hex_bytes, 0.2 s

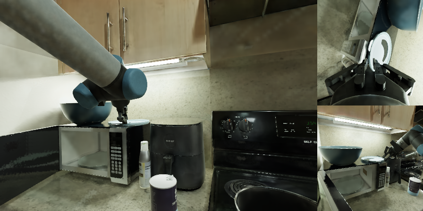R -158 60 709, -3 71 70, -2 -70 71, 19. Camera 326, 0 0 100, 100 3 0

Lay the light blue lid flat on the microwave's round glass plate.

80480881C800800800C4A
